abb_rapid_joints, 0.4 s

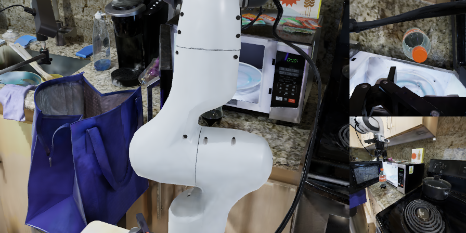R joints 13 15 4 -88 -1 104 3, 621 184 290, 0 -1 -100, -26 96 0, 88. Camera -672 -235 764, 81 34 -48, 40 -92 1
MoveAbsJ [13.0,15.0,4.0,-88.2,-1.1,104.4,3.2], vmax, fine, tool0;
g_MoveTo 87.8;

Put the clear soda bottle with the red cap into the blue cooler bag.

MoveAbsJ [12.9,15.7,3.9,-91.5,-1.0,108.2,3.1], vmax, fine, tool0;
